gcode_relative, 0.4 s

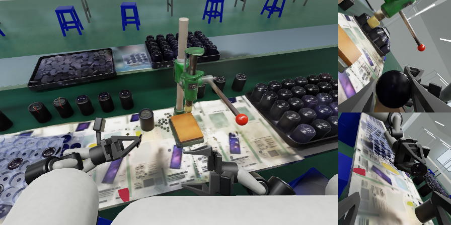R 280 11 134, 10 99 -3, 74 -5 67, 89. L 369 162 148, 36 -93 12, -52 -9 85, 44. Base. Camera 65 60 583, 70 0 -72, 0 -100 0

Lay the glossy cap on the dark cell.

T1 G91 G1 X43.0 Y70.7 Z-0.1 A8.4 B8.0 C-3.5 S90.0
T2 G91 G1 X-14.3 Y-1.4 Z-4.3 A-3.2 B0.6 C-1.5 S37.5
